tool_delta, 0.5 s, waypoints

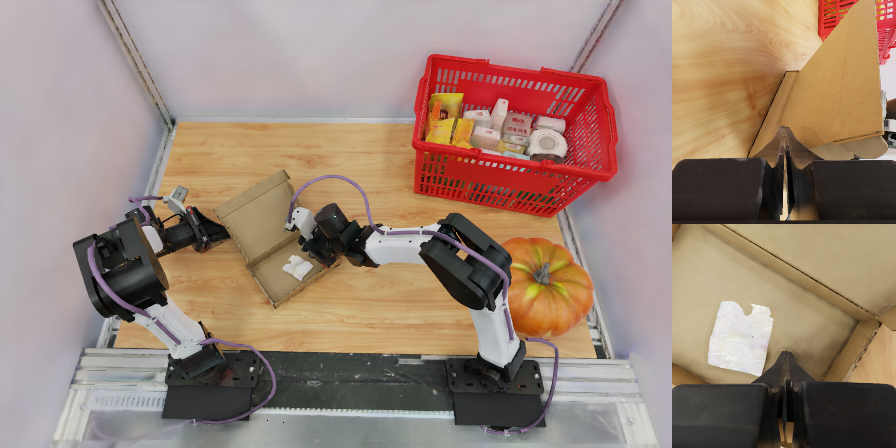R -77 931 450, -67 68 30, 39 -1 92, 0. L -270 866 481, 75 31 58, 43 -90 -7, 0. Camera 952, -1 87 50, 100 2 0

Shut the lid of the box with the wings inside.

R486497502501495501500 L474531495508496516500
